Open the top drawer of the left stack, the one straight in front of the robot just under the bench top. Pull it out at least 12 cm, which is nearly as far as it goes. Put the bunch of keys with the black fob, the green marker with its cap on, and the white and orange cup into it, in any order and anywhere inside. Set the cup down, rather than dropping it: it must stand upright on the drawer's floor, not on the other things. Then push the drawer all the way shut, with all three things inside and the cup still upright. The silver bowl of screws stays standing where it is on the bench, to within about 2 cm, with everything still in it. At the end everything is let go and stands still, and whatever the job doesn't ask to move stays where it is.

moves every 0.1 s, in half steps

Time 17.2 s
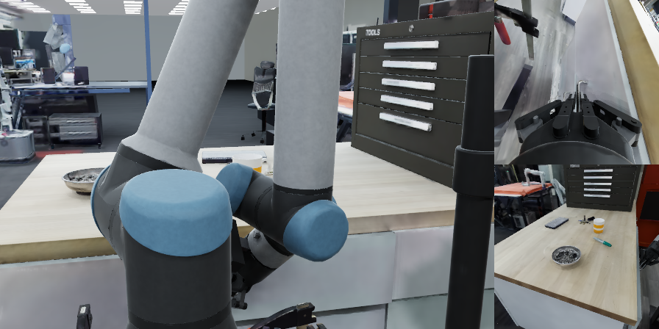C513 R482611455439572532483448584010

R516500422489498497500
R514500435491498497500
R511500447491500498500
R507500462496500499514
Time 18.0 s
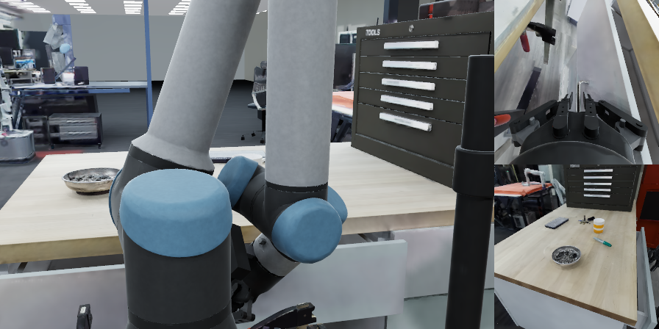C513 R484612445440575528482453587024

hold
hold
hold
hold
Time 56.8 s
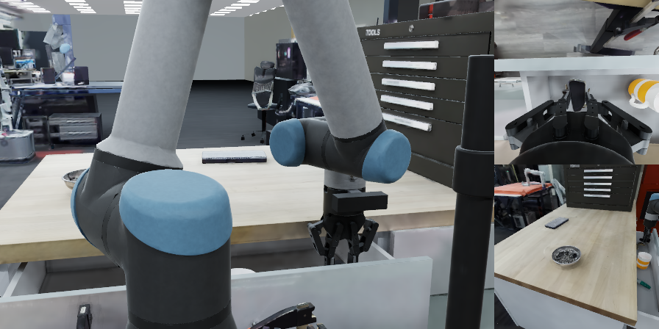C513 R544602464500600499402500480033

R443566490
R453558491
R462550493
R474536495
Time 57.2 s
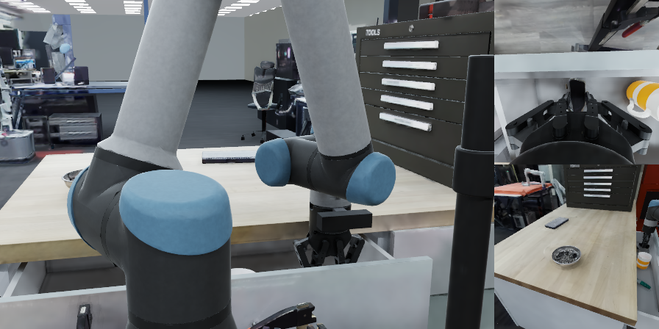C513 R538609463500600500402500480033

R483522499
R489512499500500500527
R494508500500500500527
R496504499500500500527
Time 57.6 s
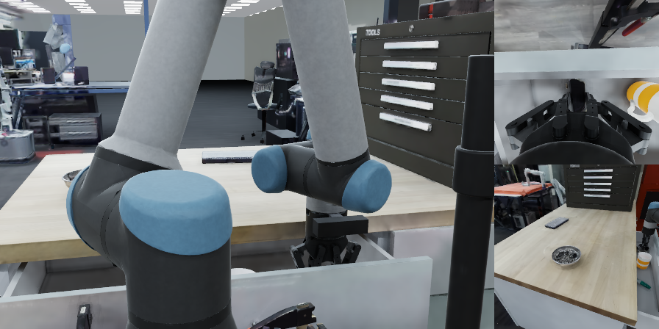C513 R537611463500600500402500480033

R496502499500500500527
R496502499500500500527
R496500501500500500512
hold
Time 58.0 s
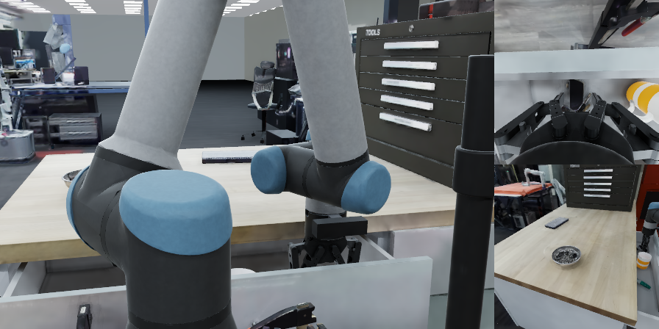C513 R536612463500600500402500480060

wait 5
R502486499
R502472499
R502432499
R502398499
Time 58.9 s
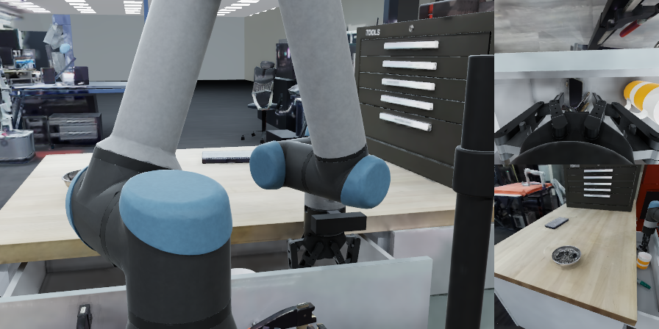C513 R536608463500600499402500480060

R505360494
R505334490502500499500
R515344458506500500500
R520362427511500501500
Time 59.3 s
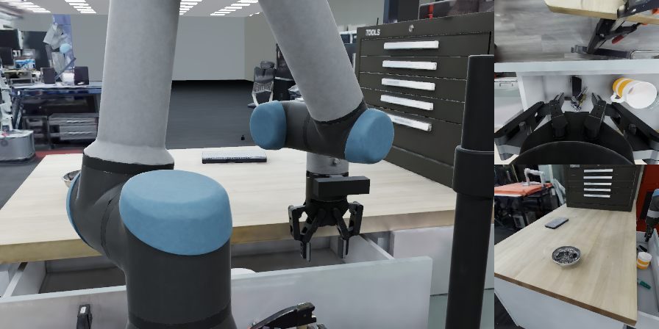C513 R536591461500600500402500480060

R531404388518500503500
R537442357522500504500
R536492362522500504500
R532532376520500504500
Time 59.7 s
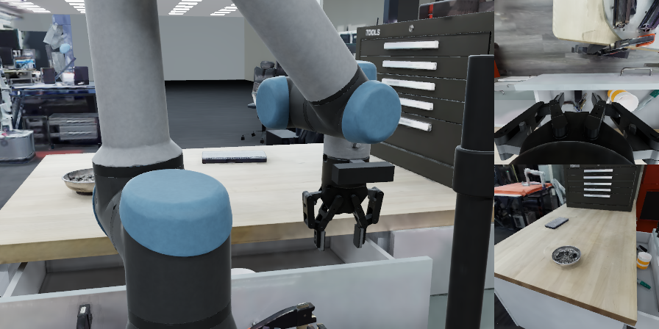C513 R541583446498600508402500480060

R521562416515500502500
R513580452511500501500
R506574479506500500500
R503562495
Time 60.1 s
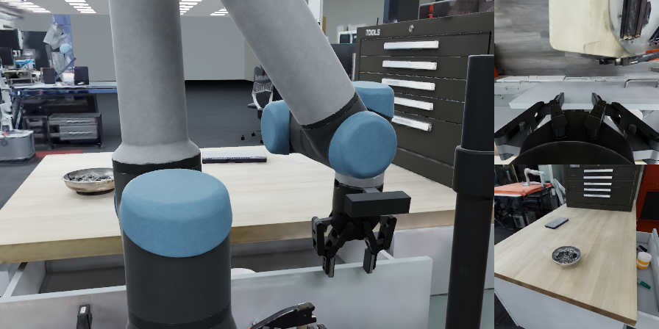C513 R542591439497599513402500480060

R500542506
R498526513504500501500
R494514523
R493508531507500502500
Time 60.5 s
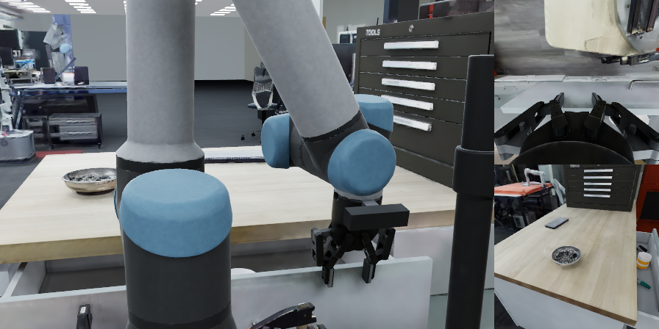C513 R542595440497599514402500480060

R490506549511500503500
R487504567513500502500
R484502586518500503500
R480502602520500504500
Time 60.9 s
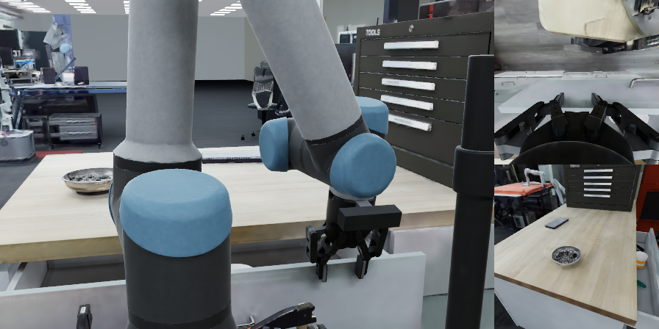C513 R540596447496598519402500480060

R480500613522500504500
R477500618522500504500
R477500618522500504500
R477500618522500504500
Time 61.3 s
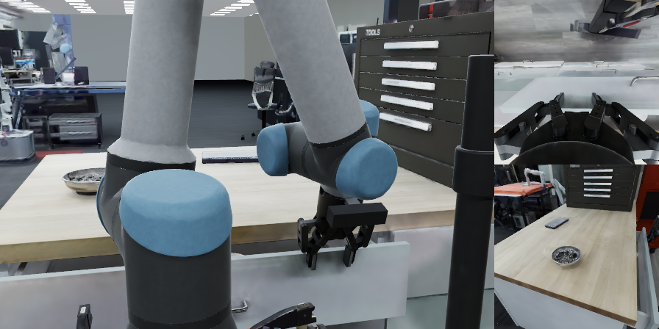C513 R538596461494596528402500480060

R480500606520500504500
R481500598518500505500
R486500577516500504500
R490500564513500502500
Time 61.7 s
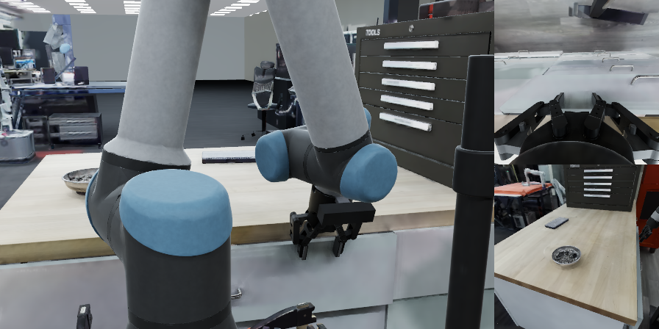C513 R535596472493593535402500480060

R493500548509500502500
R494500537506500500500
R497498524
R500498515
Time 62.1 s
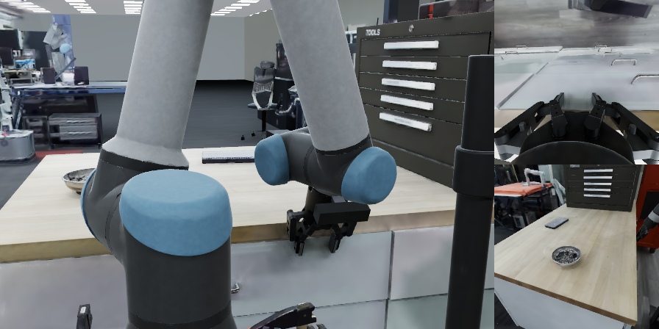C513 R534596477492592537402500480060

R500498508
R502498506
R502498506
R501498504
R503498503
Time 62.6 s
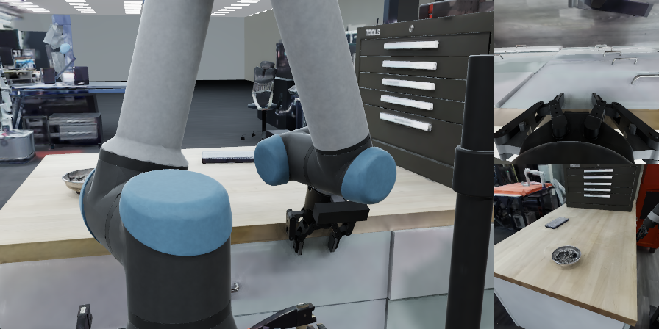C513 R534596477492592538402500480060

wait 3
R502500501
R501502502
hold
R499502502
R499502502
R497500505
R500500500
hold
R499500498
hold
R504490484498500501500
R507482469496500499500
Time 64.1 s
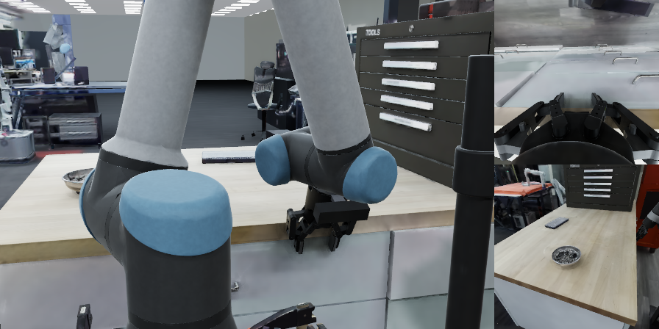C513 R535596478492592538402500480060

R511450440489500497525
R516422416480500498525
R514396414474500495525
R512378421469500495525
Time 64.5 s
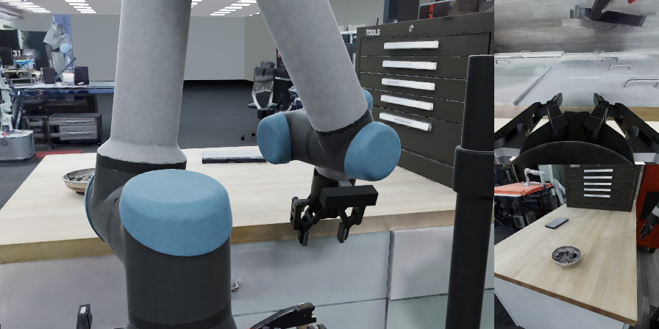C513 R537588470494595532402500480074

R507388439474500495518
R505404455478500496500
R502434470484500496500
R499460482489500499500
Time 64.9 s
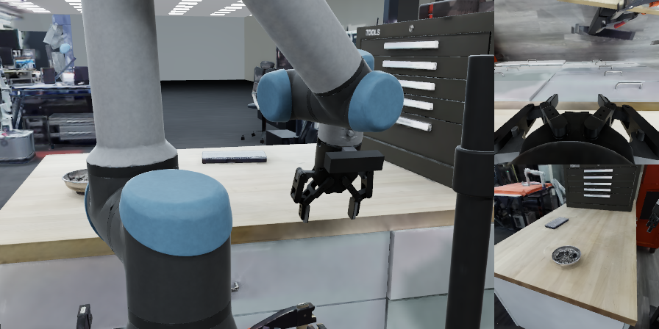C513 R538576464495597523402500480085

R499478490494500500500
R498490494
R499496496
R497498497
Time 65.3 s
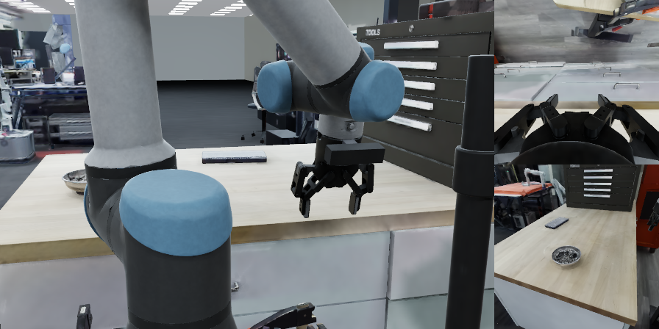C513 R538574464495598521402500480085

hold
hold
hold
hold
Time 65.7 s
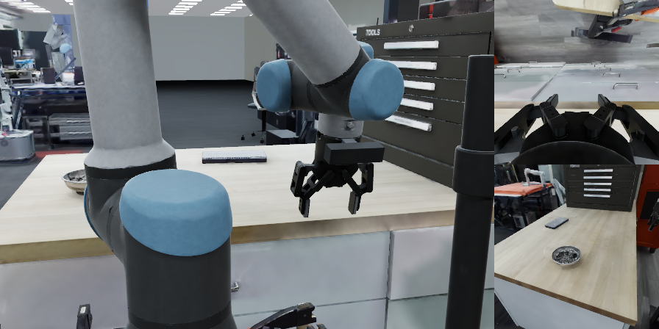C513 R538574463495598520402500480085

hold
hold
hold
hold
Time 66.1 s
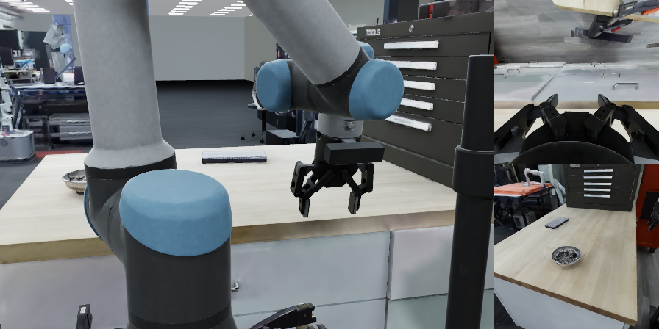C513 R538574463495598520402500480085

hold
hold
hold
hold
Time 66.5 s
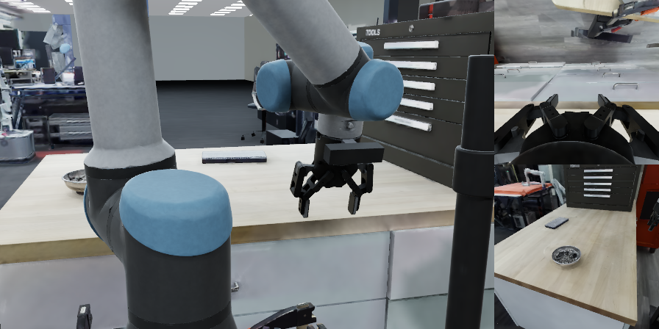C513 R537574463495598520402500480085

hold
hold
hold
hold
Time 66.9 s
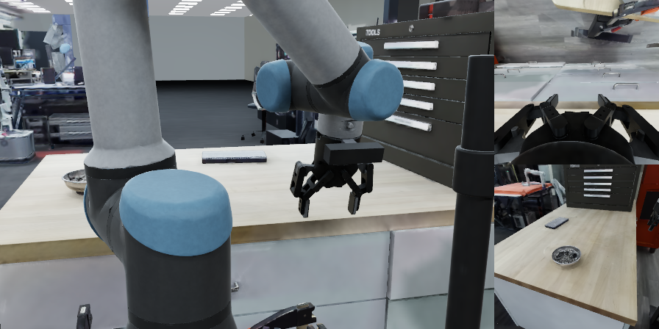C513 R537574463495598521402500480085

done
